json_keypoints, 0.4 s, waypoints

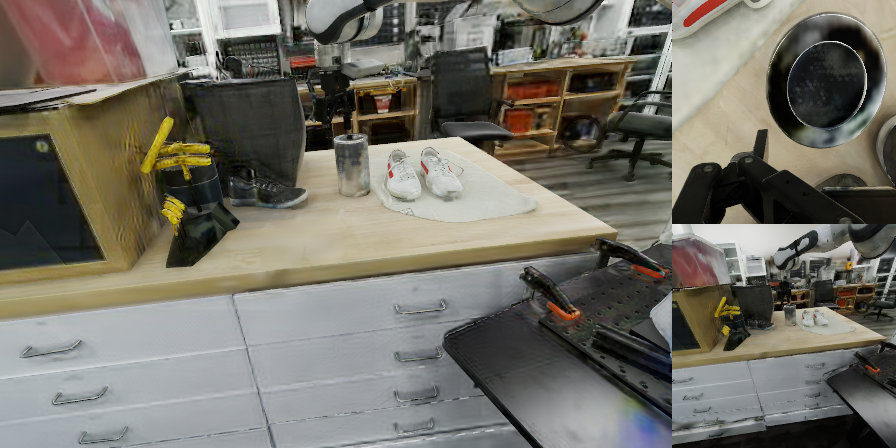R 764 184 166, -1 -2 -100, -52 85 -1, 87. Camera -101 562 388, 82 -33 -47, -41 -91 -7
{"arm": {"points": [764.8, 186.3, 285.8, 791.9, 138.8, 166.3, 736.0, 230.1, 165.4]}}

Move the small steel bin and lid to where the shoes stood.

{"arm": {"points": [767.6, 182.8, 269.8, 795.1, 137.3, 149.8, 740.0, 228.3, 149.8]}}
